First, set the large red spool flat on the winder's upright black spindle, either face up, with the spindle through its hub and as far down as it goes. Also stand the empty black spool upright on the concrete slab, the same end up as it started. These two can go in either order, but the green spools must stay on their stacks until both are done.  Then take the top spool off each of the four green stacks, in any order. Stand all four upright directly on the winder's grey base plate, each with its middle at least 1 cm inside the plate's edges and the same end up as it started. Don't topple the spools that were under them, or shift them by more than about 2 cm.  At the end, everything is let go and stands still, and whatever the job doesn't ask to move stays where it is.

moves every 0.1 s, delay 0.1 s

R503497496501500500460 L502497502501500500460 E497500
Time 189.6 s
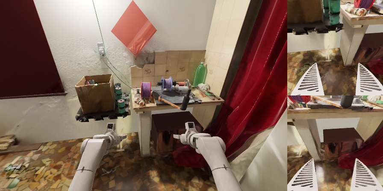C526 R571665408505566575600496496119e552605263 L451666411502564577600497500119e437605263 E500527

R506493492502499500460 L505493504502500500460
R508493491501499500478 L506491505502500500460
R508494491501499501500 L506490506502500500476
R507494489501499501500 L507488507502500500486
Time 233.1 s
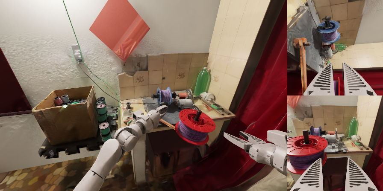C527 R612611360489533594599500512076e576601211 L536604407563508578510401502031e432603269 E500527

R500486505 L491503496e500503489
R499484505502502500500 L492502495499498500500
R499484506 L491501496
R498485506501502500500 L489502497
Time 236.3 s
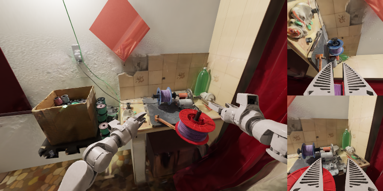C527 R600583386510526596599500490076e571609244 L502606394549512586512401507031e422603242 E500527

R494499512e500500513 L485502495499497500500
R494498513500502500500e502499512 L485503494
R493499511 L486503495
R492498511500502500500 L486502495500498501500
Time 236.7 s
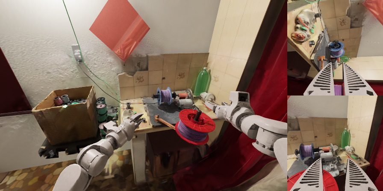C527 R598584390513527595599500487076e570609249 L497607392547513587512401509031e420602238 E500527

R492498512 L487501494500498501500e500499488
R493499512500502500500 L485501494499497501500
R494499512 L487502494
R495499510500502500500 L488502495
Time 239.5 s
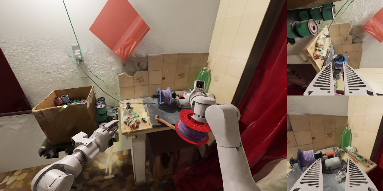C527 R578584418527530592596500471076e557603275 L464609379533517593512402514031e415593214 E500527

R498498504 L495500498
R498497504 L494500499
R498497504501502500500 L495500498500499500500
R498497504 L495501498
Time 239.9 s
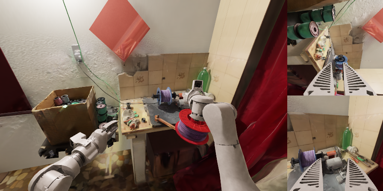C527 R577585420528530591596500471076e556603276 L462609378532517593513402514031e415593213 E500527

R498498504 L495500498
R499497505 L495500498
R498497505 L496501498500499500500
R498497504500501500500 L496501498
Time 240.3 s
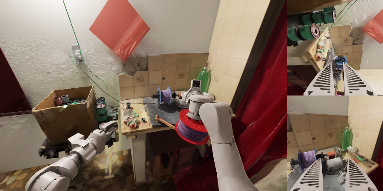C527 R576585422528530591595500470076e555602277 L461609378531518593512402514031e415592212 E500527

R498497504 L495500498
R499498503 L495500499
L498500499
R501498500
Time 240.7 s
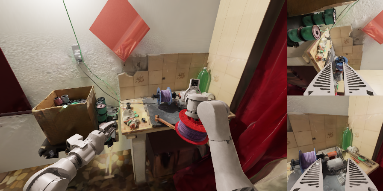C527 R575584423529530591595500470076e554601278 L459609377530518594512402514031e415591211 E500527

R501498500
R501498500
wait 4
B505499505
B509501511
B513502516
B515503518
B516504519
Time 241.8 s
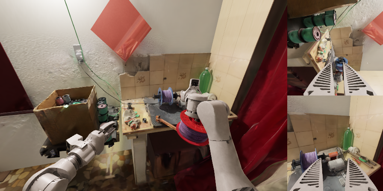C526 R577581423528530591595500470076e556598278 L461606376530517594512402514031e418588210 E500527

B517506519
B517507519
B517507520
B517507520
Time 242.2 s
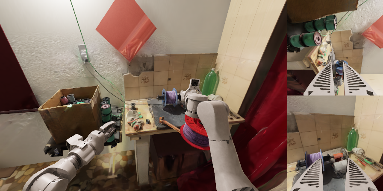C526 R570581425528530591596500470076e550598280 L454606378530517594512402514031e412588212 E500527

B516507519
B516508519
B516508519
B517508519
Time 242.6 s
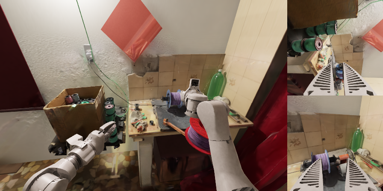C527 R574584422529530591595500470076e554601278 L459610375530517594512402514031e415591210 E500527

B517508519
B517507519
B517507519
B517507519
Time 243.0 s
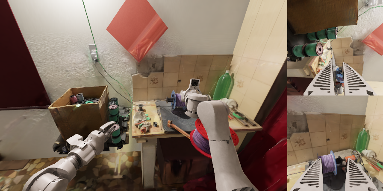C527 R573583423529530591595500470076e552600278 L457609376530517594512402514031e414590210 E500527

B517507520
B517507520
B516507520
B516508519
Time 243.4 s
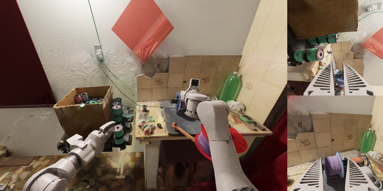C527 R579584422528530591596500471076e560602277 L464610374529517594512402515031e423591208 E500527

B516508519
B517508519
B517507519
B517507519
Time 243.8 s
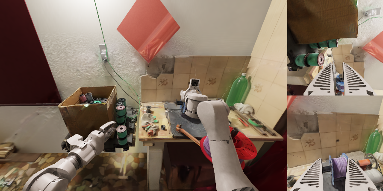C527 R573583422529530591595500470076e552600278 L457608376530517594512402514031e414590210 E500527

B517507519
B517507519
B517507519
B517507519
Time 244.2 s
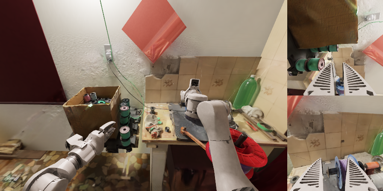C527 R574582423528530591595500470076e554600278 L459608376530517594512402514031e416589210 E500527

B517507519
B517507519
B517507520
B517507519
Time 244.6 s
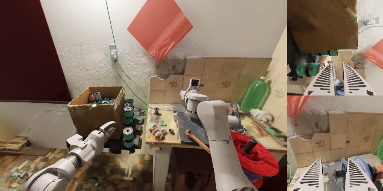C527 R575584423529530591595500470076e554601278 L459609377530517594512402514031e415591211 E500527

B517507520
B517507519
B517507519
B517507519
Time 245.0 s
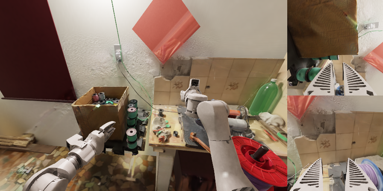C527 R573584422529530591595500470076e552601278 L457609376530517594512402514031e413591210 E500527

B517507519
B517507519
B517507519
B517507519
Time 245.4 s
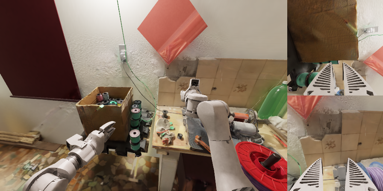C526 R576581424528530591596500471076e557598280 L461607377529517594512402515031e419588211 E500527

B517507519
B514506514
B510504508
B506503504
